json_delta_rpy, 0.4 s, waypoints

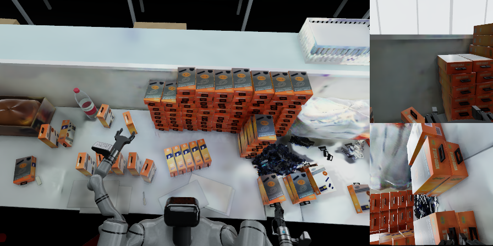R 174 -527 71, 89 -14 -44, -44 6 -90, 14. L 518 324 289, 93 -25 -26, -26 -96 0, 66. Camera -21 -10 1352, 49 1 -87, 2 -100 0

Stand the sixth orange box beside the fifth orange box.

{"right": {"position": {"x": 8.0, "y": 2.1, "z": 10.0}, "rotation": {"roll": 0.0, "pitch": -0.2, "yaw": 0.0}, "grip": 0.00}}
